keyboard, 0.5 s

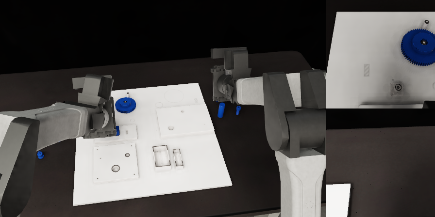R 173 680 729, -10 57 82, 99 1 11, 13. L -161 678 573, -8 72 69, 99 -1 12, 33. Camera 706, 0 71 70, 100 0 0

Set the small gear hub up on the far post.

R> r11 x13 L> d2 r9 s24 x1
